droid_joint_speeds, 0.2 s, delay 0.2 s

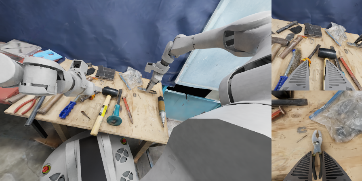R joints 49 -62 -154 -83 52 -26 47, 348 -453 38, 6 12 -99, 85 -53 -1, 31. L joints -12 49 105 -136 -117 7 55, 330 -68 126, 52 -43 -73, -46 -87 19, 55. Base. Head -27 47. Camera -115 -3 578, 59 -44 -68, -40 -89 23

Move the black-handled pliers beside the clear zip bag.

[-0.04, 0.00, 0.01, 0.02, 0.00, 0.00, 0.00, 1.00, -0.02, -0.15, 0.21, 0.03, 0.06, -0.18, -0.01, 0.55, 0.000, 0.000, 0.00, 0.00, 0.00]
